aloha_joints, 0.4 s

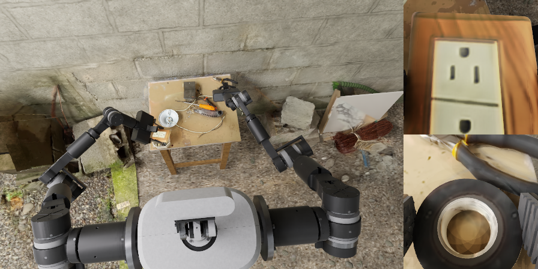R joints -55 89 64 -59 -6 48 30, 765 -189 25, 72 0 -69, 0 -100 0, 57. L joints -120 -68 143 -91 -69 69 60, 501 173 78, -11 -64 -76, -97 22 -4, 69. Camera -30 -16 1351, 37 -2 -93, -8 -100 -1
[-2.094, -1.191, 2.495, -1.594, -1.203, 1.209, 1.056, 0.87, -0.966, 1.548, 1.109, -1.021, -0.098, 0.836, 0.522, 0.71]

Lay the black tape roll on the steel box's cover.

[-2.085, -1.201, 2.497, -1.573, -1.193, 1.192, 1.063, 0.68, -0.963, 1.540, 1.106, -1.085, -0.082, 0.898, 0.512, 0.49]
